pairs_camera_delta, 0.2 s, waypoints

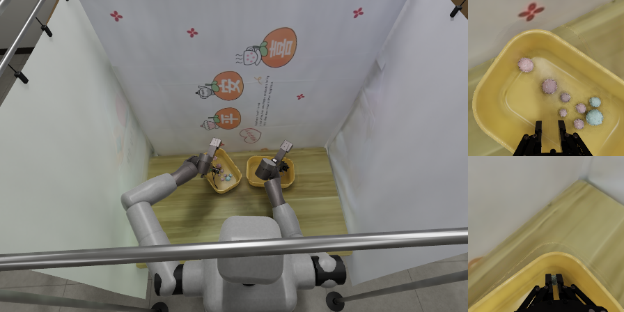R 266 40 1409, 48 -8 87, 75 56 -36, 6. L -107 74 1402, 14 15 98, 94 30 -18, 22. Camera 1295, -2 -53 -85

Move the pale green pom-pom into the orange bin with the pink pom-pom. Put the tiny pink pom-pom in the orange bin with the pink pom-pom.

R: grip=-5 | L: position x=-25 y=-13 z=-18 rotation rx=+2.8 ry=-2.0 rz=-4.2 grip=+1
